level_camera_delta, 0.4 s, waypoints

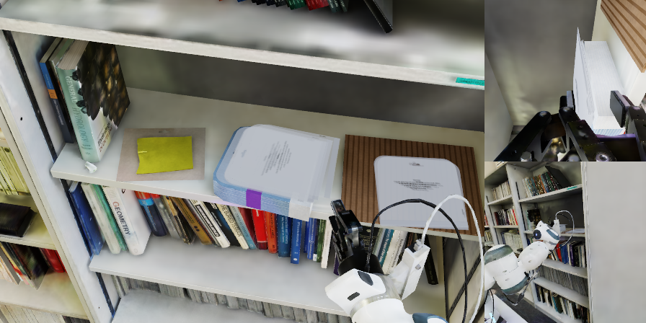R 169 851 653, -20 1 98, 3 100 -1, 39. Camera 1354, -1 73 68, 100 1 0

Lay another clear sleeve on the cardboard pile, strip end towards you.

R496501527501497503494
